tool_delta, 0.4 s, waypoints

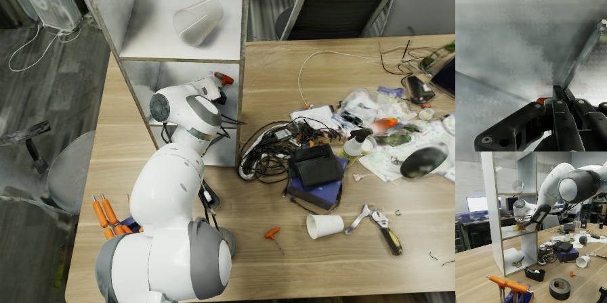R -35 826 662, 39 64 66, -87 1 50, 5. Camera 1155, 0 89 46, 100 0 0

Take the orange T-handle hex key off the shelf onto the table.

R542468368486521479495
